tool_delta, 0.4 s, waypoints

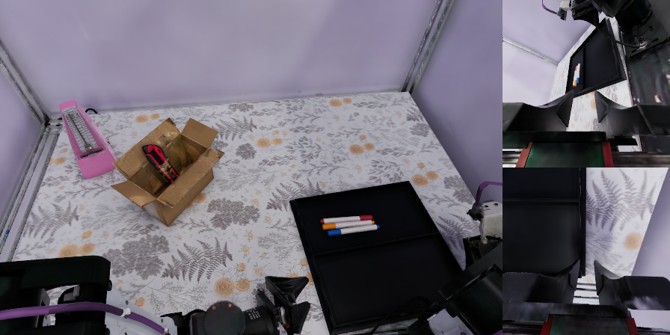R 449 685 276, -6 86 51, 98 -5 19, 32. L 87 621 213, 92 16 35, 12 75 -65, 44. Camera 718, -1 77 64, 100 1 0

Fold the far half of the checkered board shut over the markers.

R499488507504501502500 L500500500500500500499
